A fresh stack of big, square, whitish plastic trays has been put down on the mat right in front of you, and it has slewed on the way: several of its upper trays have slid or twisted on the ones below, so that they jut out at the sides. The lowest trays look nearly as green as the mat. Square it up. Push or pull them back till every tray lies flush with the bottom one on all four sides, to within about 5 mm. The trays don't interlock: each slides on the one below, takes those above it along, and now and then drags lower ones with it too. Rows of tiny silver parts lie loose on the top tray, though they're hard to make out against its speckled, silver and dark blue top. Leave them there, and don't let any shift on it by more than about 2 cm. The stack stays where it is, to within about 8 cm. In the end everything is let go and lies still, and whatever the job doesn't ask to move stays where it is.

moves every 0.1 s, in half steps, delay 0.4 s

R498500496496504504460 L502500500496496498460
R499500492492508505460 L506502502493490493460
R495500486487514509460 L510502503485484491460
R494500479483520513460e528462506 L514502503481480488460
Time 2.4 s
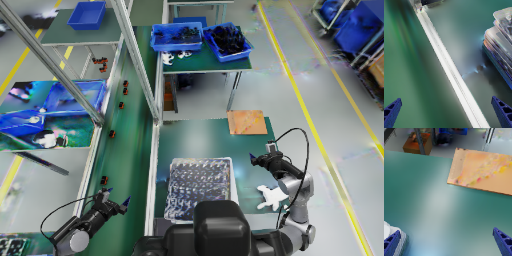C560 R592737348478559578596502526103e619738252 L410736293529558576593501464104e412696179

R492498475479524514460e538448507 L516502503477474486460
R494502469475526514460 L520504504473470484460
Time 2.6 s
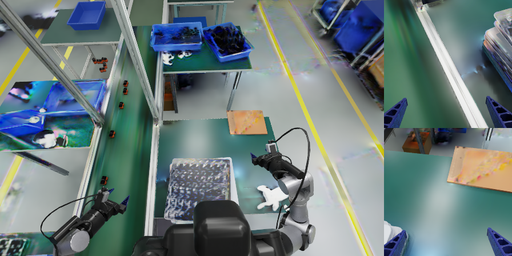C560 R592738347479560577597504524081e619737252 L410736293528559576594499466081e412694180

R492502469475528516471 L522504504471470484473
R490500469474530518487e522448520 L520504504471470482490
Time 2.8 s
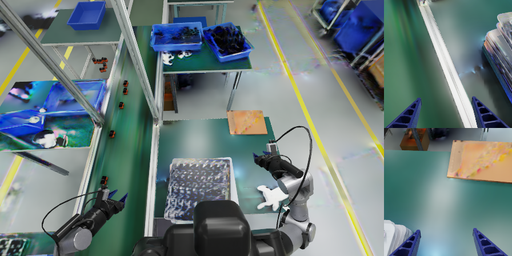C560 R591738345481564575598510517052e620735254 L411736294526562574596492473051e411690180

R492500469472528518500e527440512 L520504504471470482500
R496500470473528516500 L520504506471468484500
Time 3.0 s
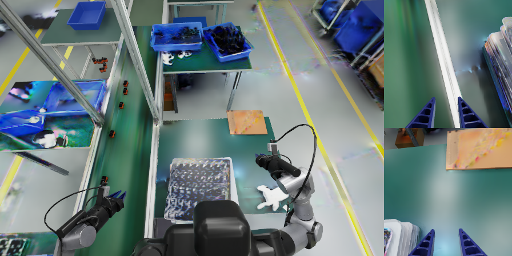C560 R591738342484569571598517506021e624730255 L412736294522567571598484485019e410683182

R494500471472530518500 L520504504471470484500
R492500471474530518500e515454507 L520504504471470482500
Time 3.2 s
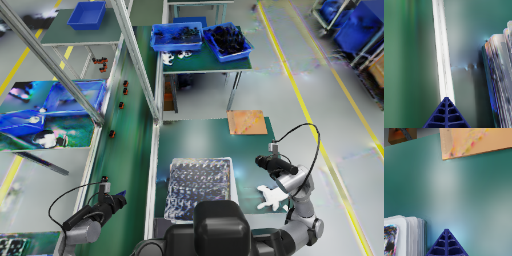C560 R590738339486574565597524493000e625727257 L415737295519573566597476499000e409675186

R492500469474530518500e522446498 L518502505471468482500
R497502468472530518500 L518502505473468482500
